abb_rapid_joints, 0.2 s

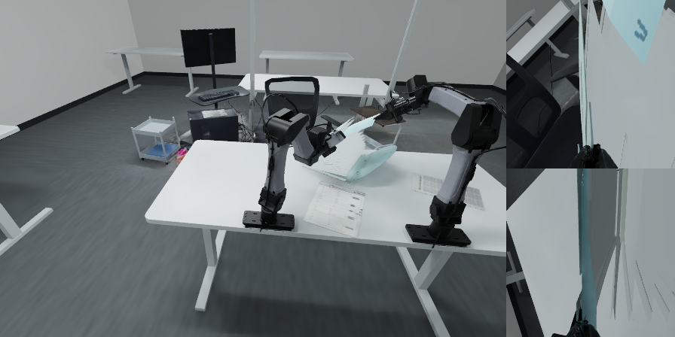R joints 8 99 102 -54 -39 52, 412 -139 297, 39 69 -61, -31 -52 -79, 1. L joints -37 93 35 54 -8 39, 374 52 197, 87 -49 -8, -43 -65 -63, 2. Camera -690 295 715, 83 9 -55, 11 -99 0
T_ROB_R: MoveAbsJ [8.4,99.1,101.6,-53.9,-39.2,52.3], vmax, fine, tool0;
T_ROB_R: g_MoveTo 0.7;
T_ROB_L: MoveAbsJ [-37.2,92.5,34.6,53.8,-8.1,39.2], vmax, fine, tool0;
T_ROB_L: g_MoveTo 2.4;

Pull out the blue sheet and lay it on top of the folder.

T_ROB_R: MoveAbsJ [8.4,99.2,101.1,-53.4,-38.7,52.8], vmax, fine, tool0;
T_ROB_R: g_MoveTo 0.0;
T_ROB_L: g_MoveTo 0.4;
